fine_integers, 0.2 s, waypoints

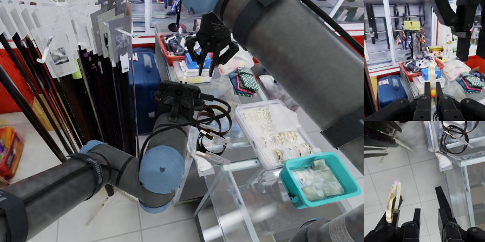R 514 -227 592, -6 2 -100, -25 -97 0, 24. L 505 -165 548, 90 -38 -22, -39 -92 0, 7. Camera 81 -5 972, 57 -24 -79, -24 -96 12
51403,-22735,59170,-31080,3873,933,2367,50463,-16504,54786,22325,-4559,17838,705

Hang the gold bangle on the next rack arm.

51850,-26545,62172,-31262,2538,519,2395,53190,-12705,58077,22147,-5894,16757,0
